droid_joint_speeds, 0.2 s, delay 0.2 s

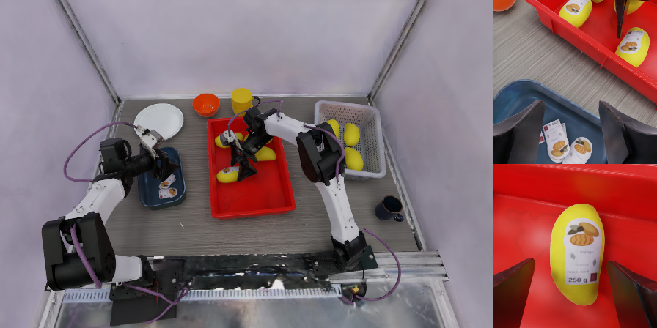R joints 25 134 104 -56 -55 -70, 348 0 54, -33 76 -56, 94 24 -22, 77. L joints 4 80 42 2 50 28, 355 212 152, 58 -72 -37, -78 -63 1, 58. Camera -162 21 923, 52 -6 -85, -11 -99 0

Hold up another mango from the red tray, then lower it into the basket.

[0.00, 0.03, -0.06, 0.08, 0.00, 0.02, 0.12, 0.00, 0.00, 0.00, 0.00, 0.00, 0.00, 0.34]
